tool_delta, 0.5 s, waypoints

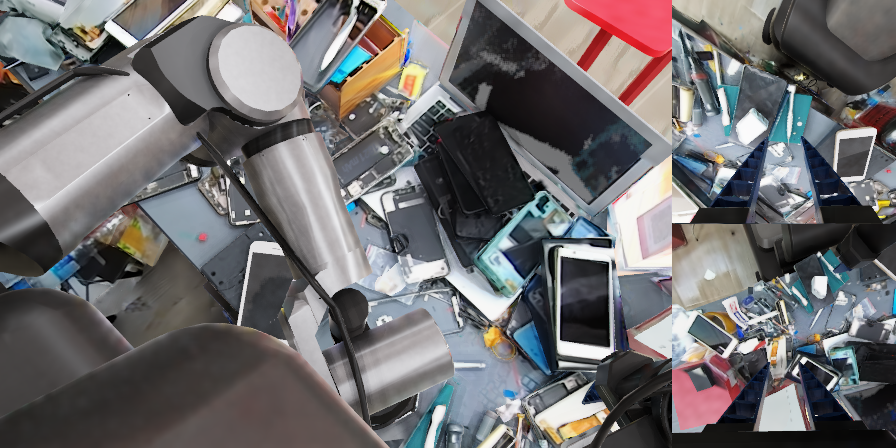R 279 679 0, -12 99 -6, -47 0 88, 39. L 31 822 40, 0 100 -3, -97 1 23, 45. Camera 912, 0 95 30, 100 0 0

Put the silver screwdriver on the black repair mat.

R500500500500500500501 L503506500498496509499
